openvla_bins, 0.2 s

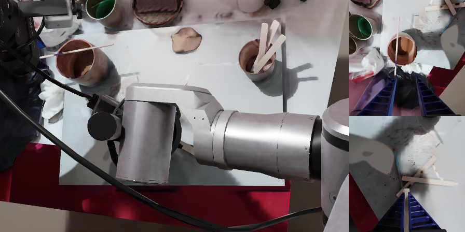R -30 29 855, -5 2 100, 44 -90 4, 9. L -232 -107 810, 25 18 95, 21 95 -23, 40. Camera 859, -25 -18 -95

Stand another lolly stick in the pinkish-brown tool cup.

138 114 112 141 119 153 0 128 128 128 128 128 128 98
